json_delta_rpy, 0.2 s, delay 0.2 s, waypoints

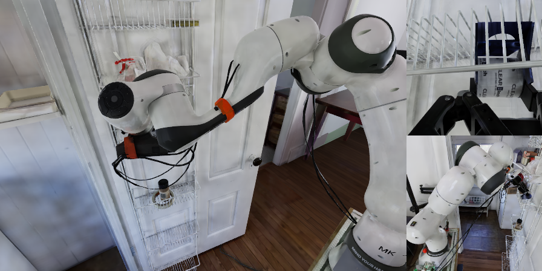R 658 303 303, 65 -42 -63, 54 84 0, 55. Camera 67 536 647, 66 -54 -52, -63 -77 0

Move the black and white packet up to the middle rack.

{"arm": {"position": {"x": 2.4, "y": 8.1, "z": -9.4}, "rotation": {"roll": 2.7, "pitch": 2.3, "yaw": 0.5}, "grip": 0.18}}
